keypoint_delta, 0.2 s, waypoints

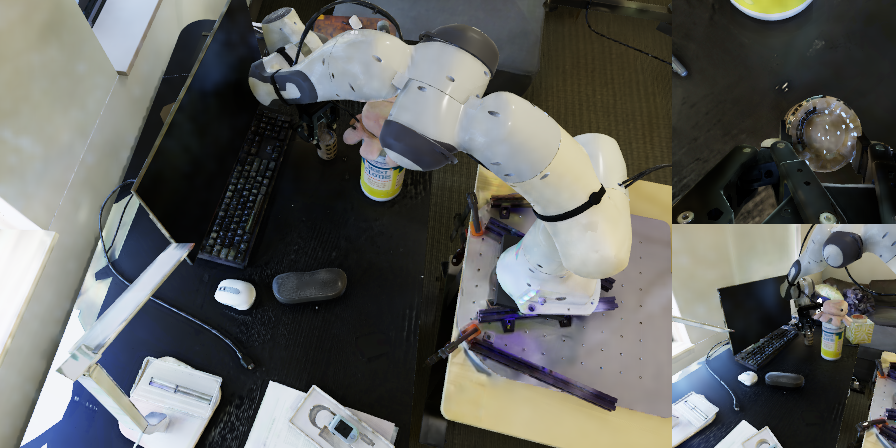R -42 1092 771, 27 93 -25, -74 3 -68, 44. Camera 1161, -1 90 44, 100 1 0

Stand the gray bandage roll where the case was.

R497510501466501466523497519
